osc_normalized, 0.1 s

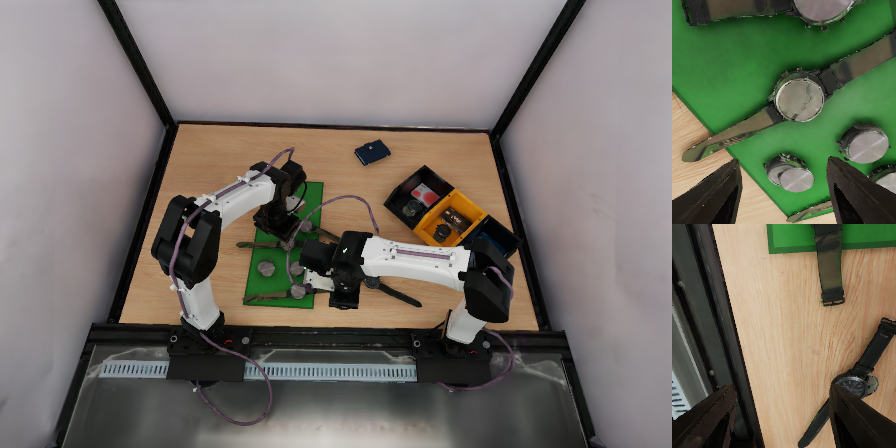R 96 -26 105, 0 0 -100, 100 -7 0, 55. L 270 152 81, -4 3 -100, -50 -87 -1, 51. Camera -203 19 972, 50 -2 -87, 1 -100 3

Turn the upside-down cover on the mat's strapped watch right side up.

[0.000, 0.000, 0.000, 0.000, 0.000, 0.000, -0.21, 0.003, -0.002, -0.024, 0.000, 0.000, 0.000, -0.08]
